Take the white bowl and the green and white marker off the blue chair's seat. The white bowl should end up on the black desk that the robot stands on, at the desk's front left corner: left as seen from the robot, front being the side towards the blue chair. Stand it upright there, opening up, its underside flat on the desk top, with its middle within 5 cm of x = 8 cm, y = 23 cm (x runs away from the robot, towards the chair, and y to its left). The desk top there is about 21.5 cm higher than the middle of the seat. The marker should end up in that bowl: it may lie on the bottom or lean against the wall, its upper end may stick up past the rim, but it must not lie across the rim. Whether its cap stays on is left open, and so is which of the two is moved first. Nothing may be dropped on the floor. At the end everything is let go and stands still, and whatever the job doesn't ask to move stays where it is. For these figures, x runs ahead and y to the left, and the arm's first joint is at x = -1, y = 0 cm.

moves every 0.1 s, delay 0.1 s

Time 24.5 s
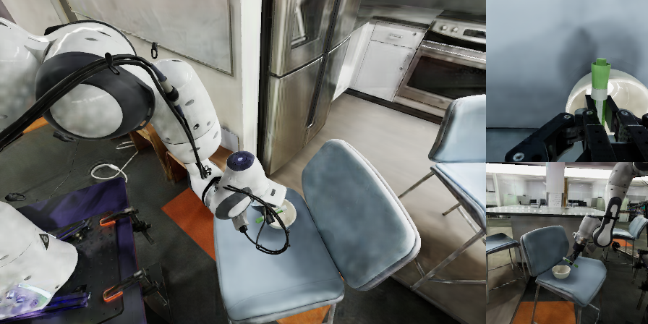C544 R523680371529594516464495593016e449533332

R523500522503493491490
R521501519502494491490
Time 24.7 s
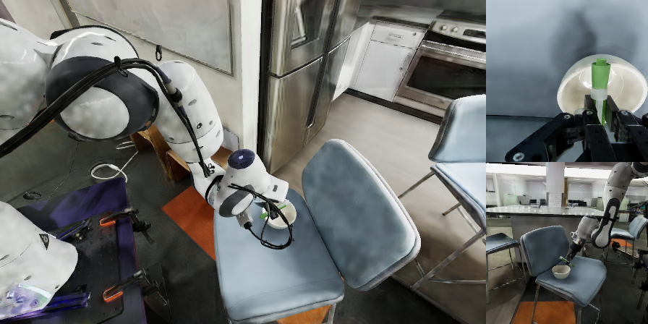C544 R525680373532593517462495593016e449534333

R520500518502494492490
R517499517502495492490
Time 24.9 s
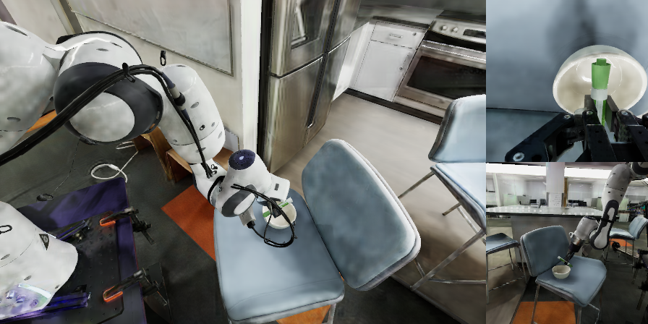C544 R529681376535592519460496592016e449537334

R515499516502495493490
R512498514502495494490
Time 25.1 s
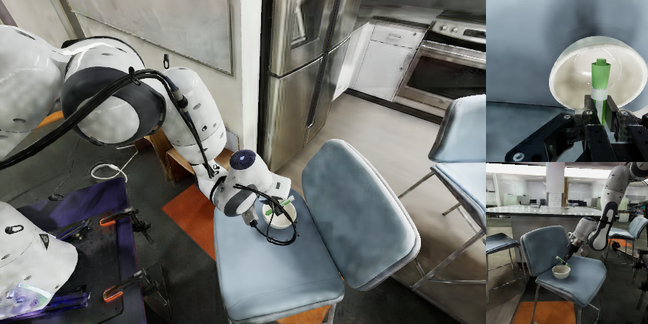C544 R530681378536591520459496591016e449538335

R511498512502496495490
R510498511502496495490
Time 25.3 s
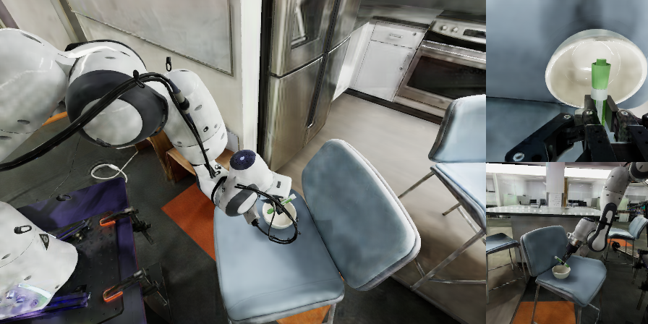C544 R531681379537590521459496591016e450539335

R510498511502496495490
R509498511501496495490
